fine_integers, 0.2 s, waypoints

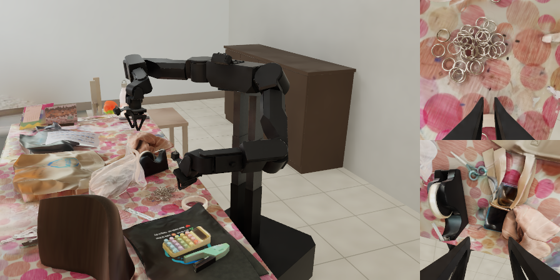R 450 -310 190, 4 -1 -100, -16 -99 0, 47. L 551 88 55, -5 -49 -87, -100 10 0, 13. Base. Camera 1557 1133 778, -70 -62 -34, -66 75 0
44996,-31043,19015,31289,-2477,621,4745,55132,8832,5511,18257,-20124,4830,1283,0,0,0

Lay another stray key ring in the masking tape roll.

45030,-31021,19084,31282,-2434,598,4806,54316,4499,5218,18269,-20337,4418,1750,0,0,-7
